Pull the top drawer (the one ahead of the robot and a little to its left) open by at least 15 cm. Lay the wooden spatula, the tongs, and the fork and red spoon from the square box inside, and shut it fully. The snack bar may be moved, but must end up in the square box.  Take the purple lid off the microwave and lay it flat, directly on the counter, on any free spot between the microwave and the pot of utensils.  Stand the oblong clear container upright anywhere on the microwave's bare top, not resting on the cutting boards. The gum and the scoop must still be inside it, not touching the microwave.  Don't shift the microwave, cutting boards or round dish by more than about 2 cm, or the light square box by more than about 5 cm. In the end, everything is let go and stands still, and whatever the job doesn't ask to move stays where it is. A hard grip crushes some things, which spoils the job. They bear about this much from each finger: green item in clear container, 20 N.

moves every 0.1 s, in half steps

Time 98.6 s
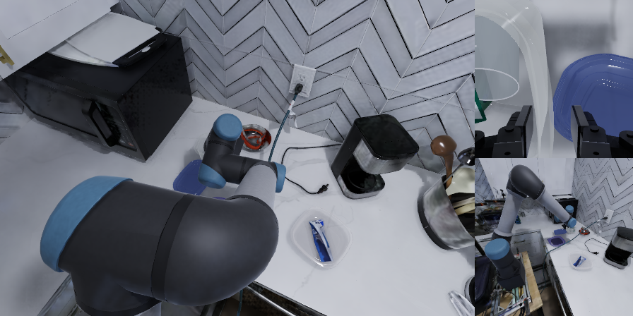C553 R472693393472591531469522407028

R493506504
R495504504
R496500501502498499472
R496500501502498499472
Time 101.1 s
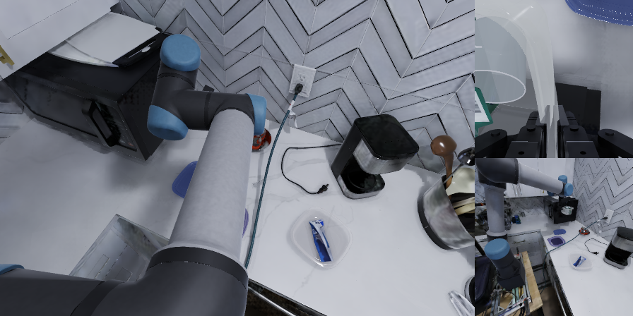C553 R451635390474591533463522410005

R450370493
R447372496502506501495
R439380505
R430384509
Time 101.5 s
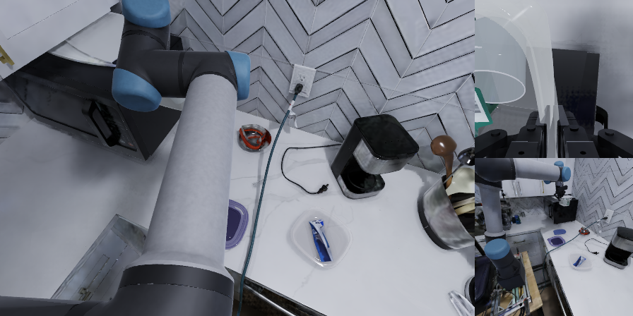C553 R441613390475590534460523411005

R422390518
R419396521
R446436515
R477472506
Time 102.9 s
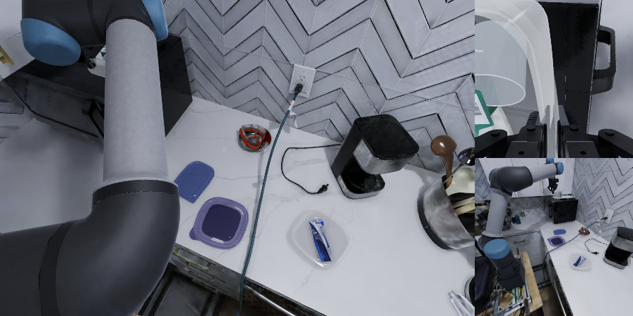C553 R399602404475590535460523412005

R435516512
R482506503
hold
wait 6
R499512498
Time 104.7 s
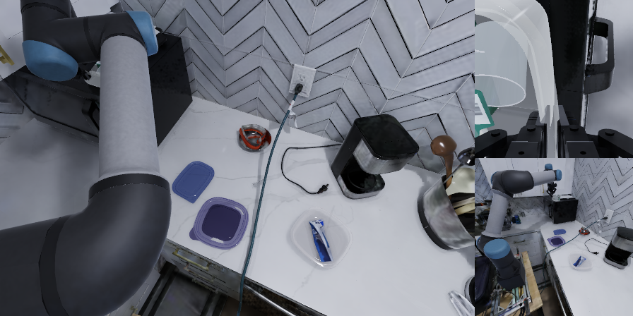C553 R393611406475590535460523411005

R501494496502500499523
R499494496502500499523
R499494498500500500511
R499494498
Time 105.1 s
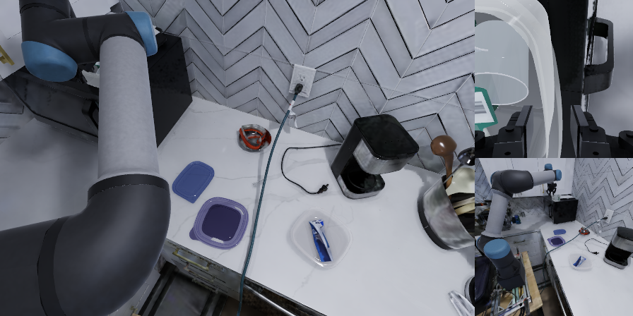C553 R393611405475590535460523411028

R499494498
hold
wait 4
R512458482
R524418466
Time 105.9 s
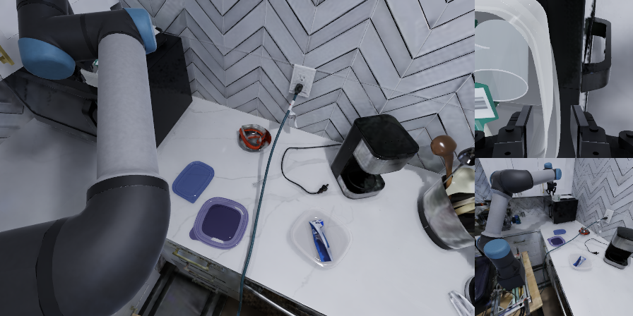C553 R394607404475590535460523411028

R533394441500500500518
R534402430500500500518
R535410418500500500536
R536414415500500500524
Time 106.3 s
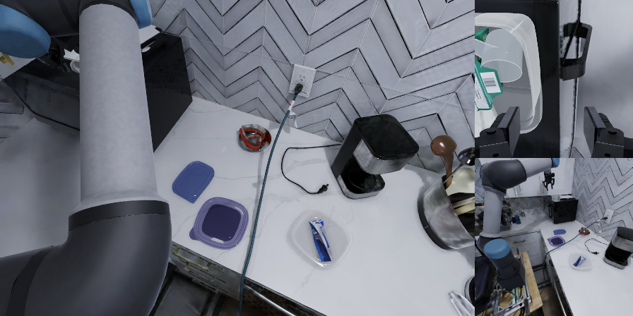C553 R400589390475590535460523411052

R536418413500500500539
R536418415500500500526
R525450447500500500519
R513480480500502500510
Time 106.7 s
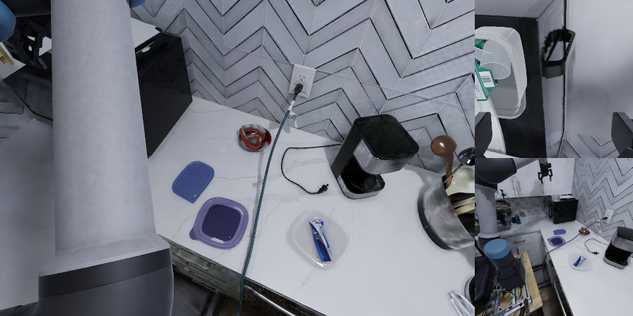C553 R405576377475590535460524411085

R505504503
R503504503
R502504501
R502504501
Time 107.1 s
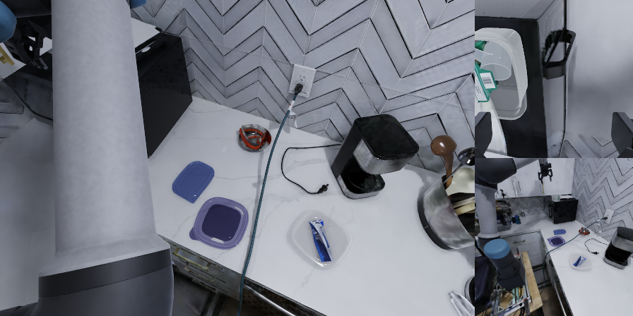C553 R405576377476590535459524412085

R502504501
hold
hold
hold
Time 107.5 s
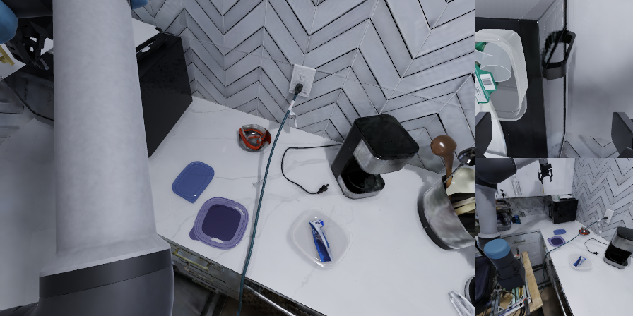C553 R405577378476590535459523412085

hold
hold
hold
hold
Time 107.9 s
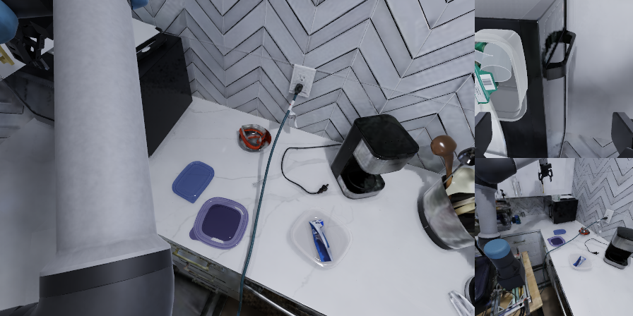C553 R405577378476590535459523412085

hold
hold
hold
hold
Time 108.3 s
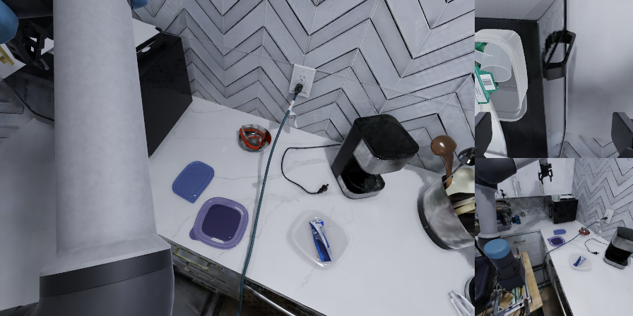C553 R405577378476590535459523412085

done
